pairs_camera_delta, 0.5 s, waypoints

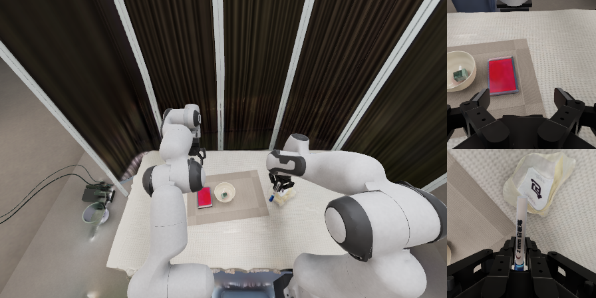R 276 200 1014, -11 76 64, 83 42 -36, 12. L -171 91 1108, 1 100 9, -100 0 4, 85. Camera 1067, -3 -64 -77

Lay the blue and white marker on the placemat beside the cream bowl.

R: position x=-97 y=-18 z=+33 rotation rx=-1.6 ry=-13.2 rz=-17.1 grip=-12 | L: position x=+0 y=+0 z=+0 rotation rx=-0.1 ry=+0.0 rz=+0.0 grip=+1
